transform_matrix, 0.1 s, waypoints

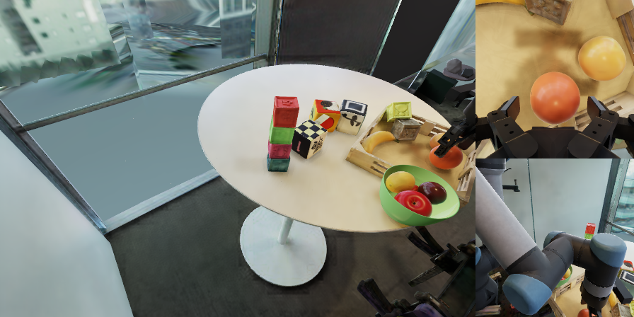R 379 -277 68, 0 1 -100, -26 -97 -1, 84. Camera 334 467 507, 57 -39 -72, -57 -82 0
matrix: 0.966 -0.257 0.001 0.379 -0.257 -0.966 0.008 -0.277 -0.002 -0.008 -1.000 0.068; gripper: 0.084

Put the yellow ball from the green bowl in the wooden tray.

matrix: 0.963 -0.269 0.000 0.377 -0.269 -0.963 0.007 -0.227 -0.002 -0.007 -1.000 0.128; gripper: 0.071
